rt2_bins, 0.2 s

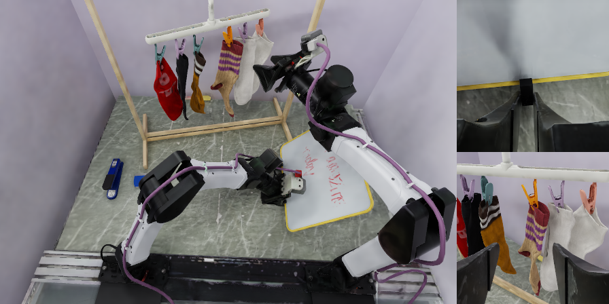R 442 -44 433, 72 65 24, 67 -75 0, 61. L 235 -143 31, -10 -75 -66, -99 10 3, 14. Camera -126 46 831, 57 0 -82, 4 -100 3

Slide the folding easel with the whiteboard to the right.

0 128 128 128 128 128 128 77 125 108 128 129 128 129 255
